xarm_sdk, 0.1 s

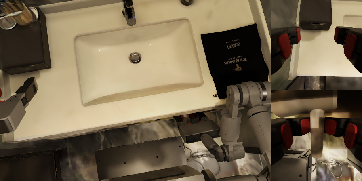R 302 -296 69, 46 4 -89, 2 -100 -3, 10. L 463 400 650, 58 -1 -81, -1 -100 0, 106. Camera 214 7 1536, 18 -3 -98, -17 -99 0
right.set_servo_cartesian([301.6, -295.6, 68.7, -177.8, -27.6, 0.0])
right.set_gripper_position(77)
left.set_servo_cartesian([463.3, 399.5, 650.3, -179.8, -35.6, -0.9])
left.set_gripper_position(850)

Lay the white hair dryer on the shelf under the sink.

right.set_servo_cartesian([329.3, -288.2, 68.7, -179.5, -33.5, -1.1])
right.set_gripper_position(5)
left.set_servo_cartesian([463.4, 399.7, 650.4, -179.8, -35.5, -0.9])
